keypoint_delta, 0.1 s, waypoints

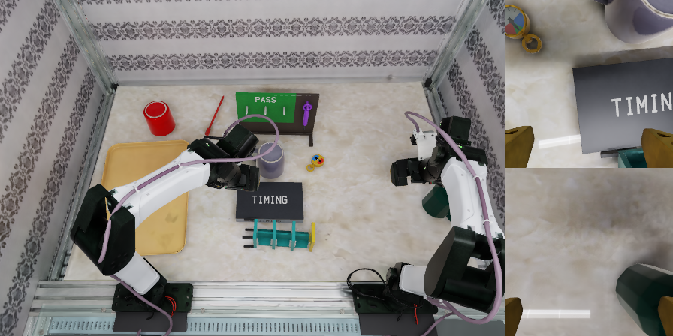R 403 822 465, 7 92 39, 99 -9 4, 92. L -69 836 461, 13 94 32, 99 -8 -14, 73. Camera 963, -3 86 51, 100 3 0

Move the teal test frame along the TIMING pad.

R535490480494500498503502499 L521501456484501518491495504
